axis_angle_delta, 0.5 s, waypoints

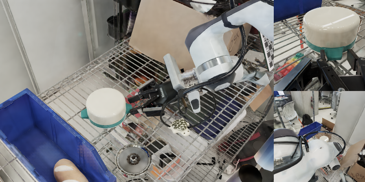R 738 91 16, 52 78 -36, 83 -56 0, 44. Camera 293 483 718, 50 -46 -73, -68 -74 0

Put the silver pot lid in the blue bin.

position: -1.9 -0.9 4.2; rotation: -0.85 0.29 0.44 4.4; gripper: 4.5
